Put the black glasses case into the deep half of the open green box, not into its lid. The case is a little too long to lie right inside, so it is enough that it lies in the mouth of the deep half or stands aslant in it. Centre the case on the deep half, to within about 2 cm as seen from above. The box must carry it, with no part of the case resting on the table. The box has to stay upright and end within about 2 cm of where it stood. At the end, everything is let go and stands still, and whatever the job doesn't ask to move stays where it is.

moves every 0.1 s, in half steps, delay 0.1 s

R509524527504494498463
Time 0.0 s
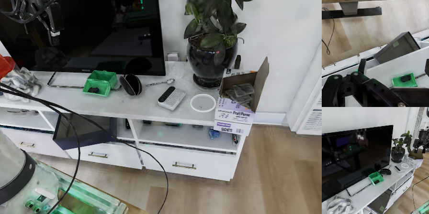C546 R415560377472596490416481551087e386475277

R521550556508488499463
R532582590514476498467
R538606612517466498478
R540620623521456496488
R542624627522452497500
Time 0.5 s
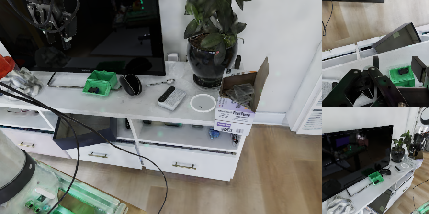C546 R422575394478598498408480533051e392471290

R539626627527448498500
R538624629530444497500
R538622632531442496500
R540622633532442494500
R537626633532442494500
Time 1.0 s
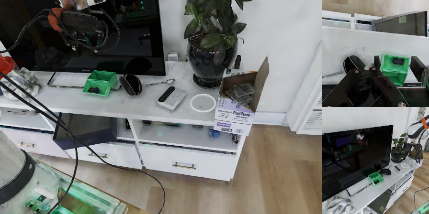C546 R427595413481598509402481499051e402470313

R537630633532442494500
R538636632530446493500
R538640632529448492500
R534646631527452491500
R527650631526456492500
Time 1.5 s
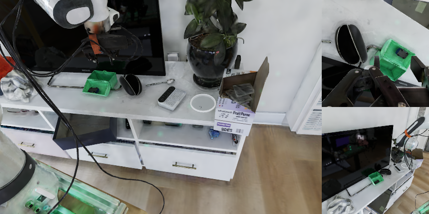C546 R432619433480596521408489463051e409478342

R521646621519468494500
R520642613515478496500
R516618595511488498500
R514596581508494499500
R513558560507498500500
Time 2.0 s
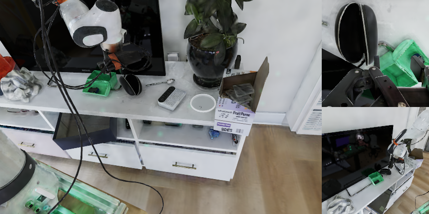C546 R433643448479595524414493450051e416493363

R512528544507500500500
R510506533507500500500
R509496524507500500500
R507494520507500500500
R507496518506500499500
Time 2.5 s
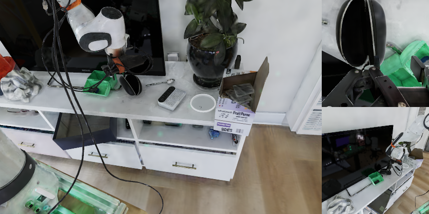C546 R433647452478594525414494449051e418498368

R508498513
R504500508
R502504504
R500504503
hold
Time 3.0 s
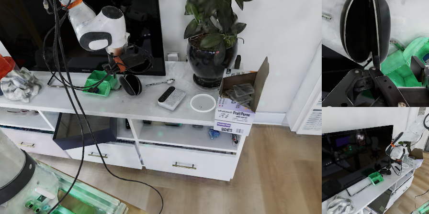C546 R434647453479594527414495449051e418499368

hold
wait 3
R512506494
R524516491
R520542497500498500500
R510566507
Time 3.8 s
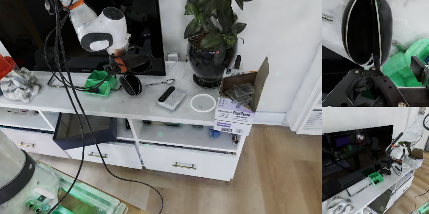C546 R436648453479594527414495449051e420501369

R497576518
R488580523
R486566525
R490552523
R497530518
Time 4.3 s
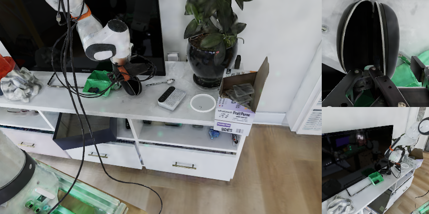C546 R434661454478594526414495448051e422509374

R500514513
R503502510502498501460
R502498507502498501460
R502496501502498501460
R498498496502500501463
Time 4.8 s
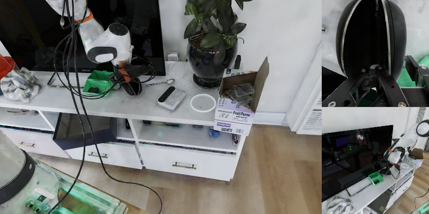C546 R435663456479594527415495448027e423512375

R496500495499500502473
R496500492499500502483
R498498493500500500490
R498494496500500500493
R498494496500500500493
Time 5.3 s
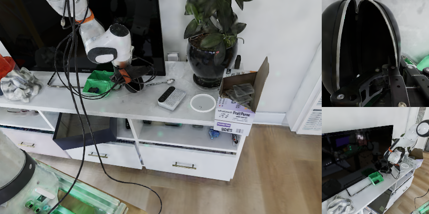C546 R435663456478594527415495448008e424512375

R499494494498498499493
R498494496
R498494496
R498494496
R498494496
R499494494
R499496494
R499496494
R499498494
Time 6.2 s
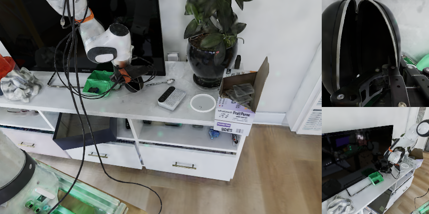C546 R434663456478594527415495448008e424512375

R500500493
R500500493
R501502496
hold
hold
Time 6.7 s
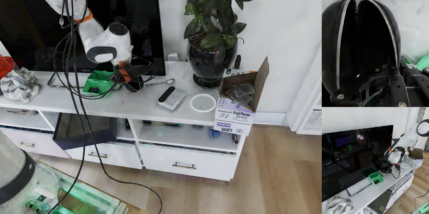C546 R435663455478594526415495447008e423511375

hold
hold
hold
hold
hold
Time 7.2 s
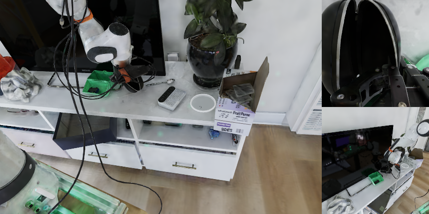C546 R434663455478594526415495447008e423511375

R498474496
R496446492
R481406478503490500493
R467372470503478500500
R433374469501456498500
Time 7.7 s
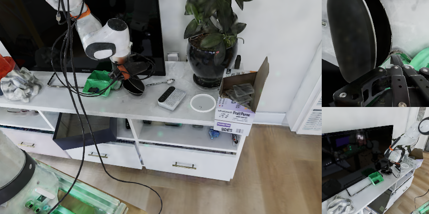C546 R433654455477594526417495444000e421505372

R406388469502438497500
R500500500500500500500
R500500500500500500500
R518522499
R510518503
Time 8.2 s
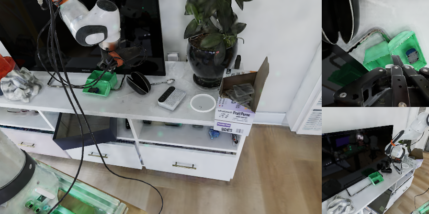C546 R427642453474594522425495434000e417496365

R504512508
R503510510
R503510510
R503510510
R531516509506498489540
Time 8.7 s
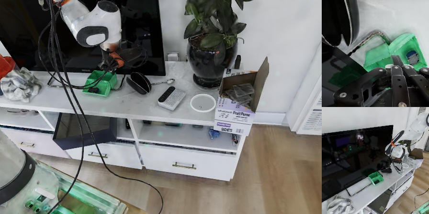C546 R427642453474594522425494434000e418496366

R562522507510498480540
R588532509514498468540
R600542508516498462537
R584546508511498468528
R561548509508498479518
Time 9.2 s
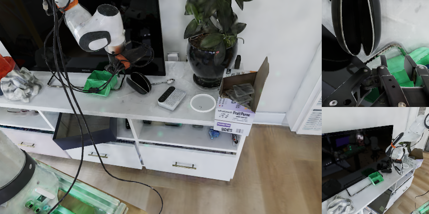C546 R440647454489595528425511435042e419499368

R537534511507498488509
R524520515506500492500
R514508515506500495500
R508500516505500496500
R506498515505498496500
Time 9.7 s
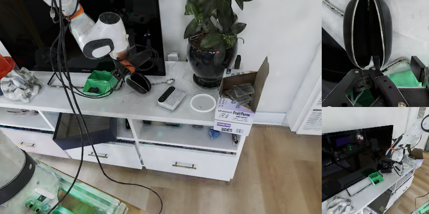C546 R444652453493596529426514435051e421503370

R506498512
R506500509
R504504505
R502504501
hold
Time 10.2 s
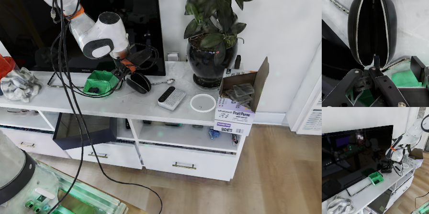C546 R444651455494595530427517434051e421503370

hold
hold
hold
hold
hold
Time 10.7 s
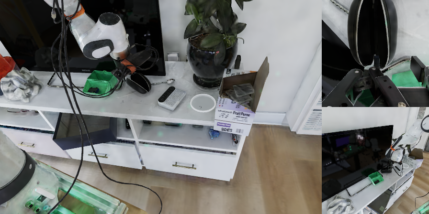C546 R444652455494595531426517434051e422505371

R506522495
R512544491497496500500
R511568498
R508586509
R504580518
R500570523
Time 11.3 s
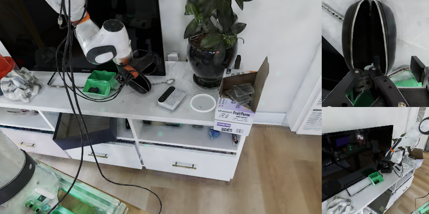C546 R445663454493595529427515433051e425511374

R502546521
R502524517
R503508510501498498460
R502500501501496498460
R500498493500496500460
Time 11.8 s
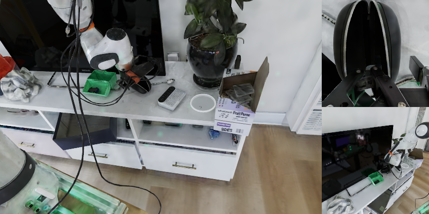C546 R445667456494595530427516434037e426516376

R498500486500498500463
R498500479498498499473
R496500475498498499483
R502494484500498497489
R498492489501498498493
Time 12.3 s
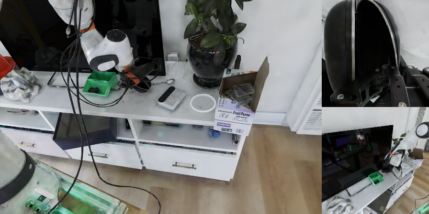C546 R445668454493595530427516433008e428516376

R498492489498498499493
R497494488498498499493
R497494488
R497494488
R497494488
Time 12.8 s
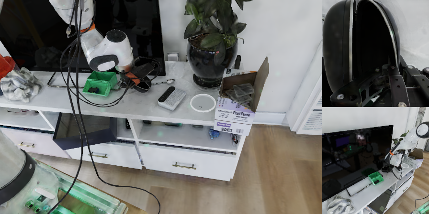C546 R445668454493595530427516434008e428516375

R497492490
R498492496
R498492499
R500494500
hold
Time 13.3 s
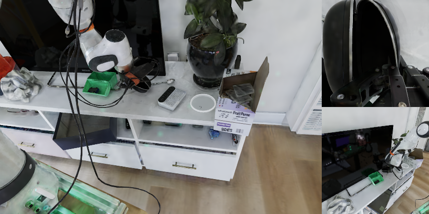C546 R445667453494595530428516432008e428515375

hold
hold
hold
R498478496
R497452490
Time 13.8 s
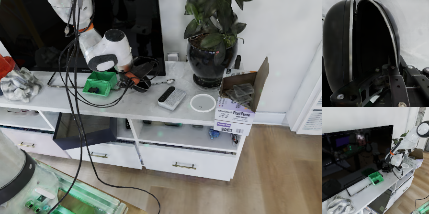C546 R445666453494595530428516433008e427512373

R483412482499496502493
R469380474498490503493
R436372475494476505493
R411376475488466506493
R385404486485458506493
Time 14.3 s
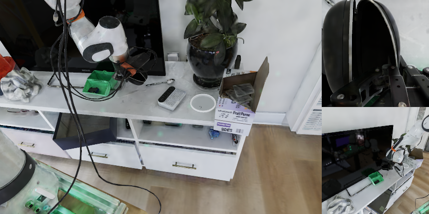C546 R439649452490595528435515426008e423502369

R374432495485452506493
R373464509485448506493
R378486518485448506493
R387504533486450505493
R391514551486454505493
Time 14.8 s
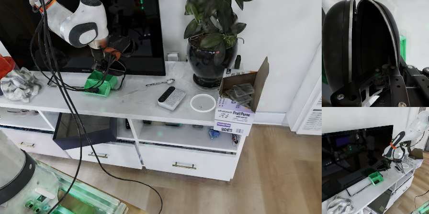C546 R414640452479597514462505408008e413494365

R402526564489464504493
R411538571492472504493
R432546567495482504493
R449550561496490502493
R469540547
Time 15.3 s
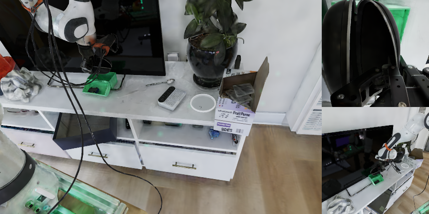C546 R397643460475597506479501402008e409498370

R485528536
R494516528
R498510523
R497506520
R496508519
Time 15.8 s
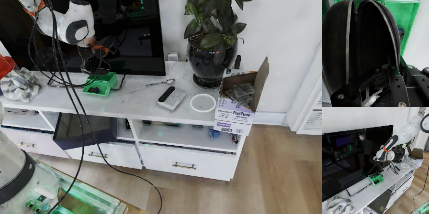C546 R396646462475597506480501402008e408502373

R497508518
R495508514
R497506508
R498502503
hold
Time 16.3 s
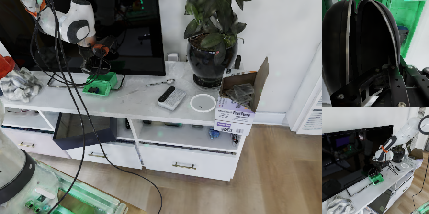C546 R395647464475597505480500402008e407504375

hold
R502496497
R501496496
R500496497
R500496497
R500496497
R500496497
R500496497
R504512501500502500493
R510528503500504500493
R512542504
R510554507
R507554510
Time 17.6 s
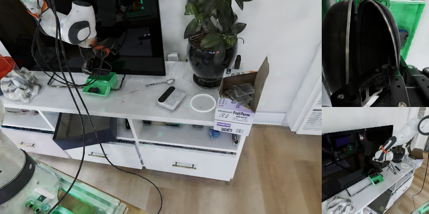C546 R396650463475597504480498402008e407506376

R505548516
R506534519504502501493
R504524521507502500493
R504516521507502500493
R504514518507502500493
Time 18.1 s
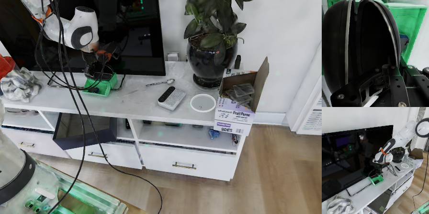C546 R397654463475597503479498402008e408509378

R504514515
R504514515
R500512513
R497508510
R497506508
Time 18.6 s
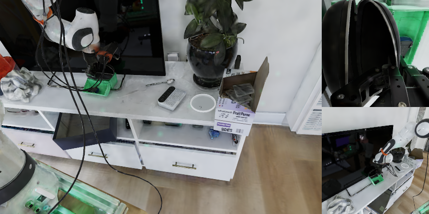C546 R397655465475597506478500403008e408510378

R498504503
R497504500
R498504499
R497502498
R497502498
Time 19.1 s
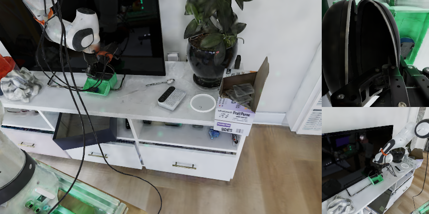C546 R397655465475597506478501402008e409510378

R497502498
R497502498
hold
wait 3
R500502497497500500540
R500500497497500500540
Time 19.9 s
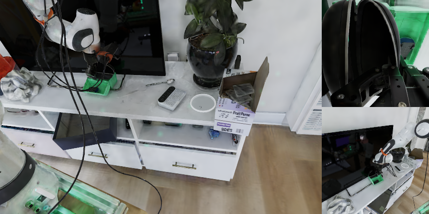C546 R397656465475597506478501402010e409510378

R498500499498500499540
R502494501500500500540
R502488504500500500530
R505486504500500500520
R503462502500500500511
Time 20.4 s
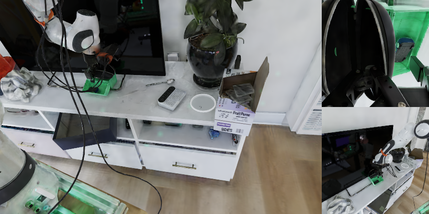C546 R397657465475597506478500402058e409510378

R502438497
R504398488
R504366478
R509354452497500498528
R515354426497502498528
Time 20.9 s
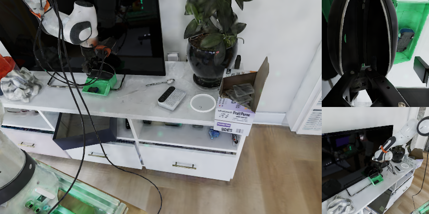C546 R396643467473596507479501402063e408504374

R518382406495502496525
R521412393494504498515
R517448408494504498505
R510472430494504498500
R506486449496504499500
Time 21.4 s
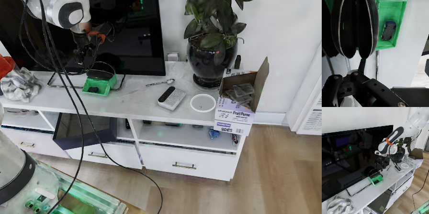C546 R398628458475596507479502402087e407491363

R502492464
R505492471
R504492475
R503490480
R502490487
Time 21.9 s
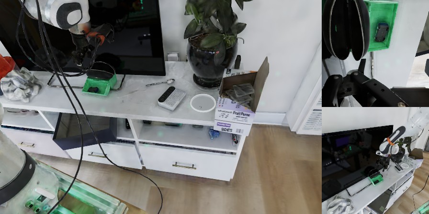C546 R399628454475597506479500402087e407489361

R500492493
hold
hold
R500504503
R499504504
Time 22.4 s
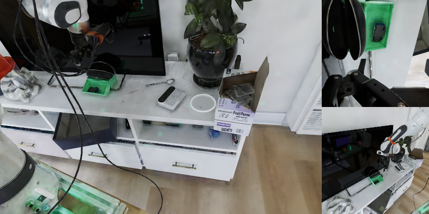C546 R398626453475597506478500403087e407487359

R501504506
R501504506
R501504506
R501504506
R501504506
R502504504
R500504503
R500504503
R500504503
R500502503
hold
R499500504
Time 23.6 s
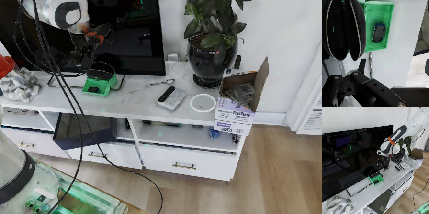C546 R398627453475597506478500403087e407488360

R499498504
R500500503
hold
hold
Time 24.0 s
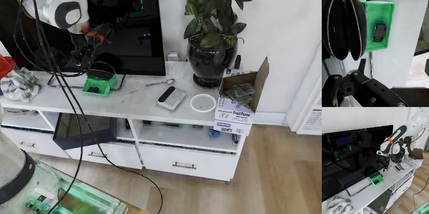C546 R398627454475597506478501403087e407488360

done
